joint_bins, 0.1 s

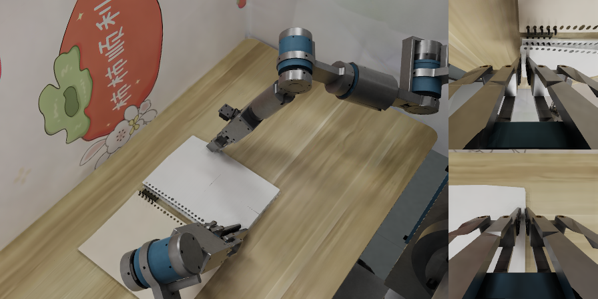R joints 141 -95 -128 -74 10 93 37, 556 -77 40, 51 2 -86, 3 -100 -1, 8. L joints -95 -87 120 -113 -42 88 -131, 373 70 37, 1 -70 -71, 100 1 0, 8. Camera 93 473 953, 38 -48 -79, -79 -62 0

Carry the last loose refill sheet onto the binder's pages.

128 128 128 128 128 128 128 0 128 128 128 129 128 128 128 0
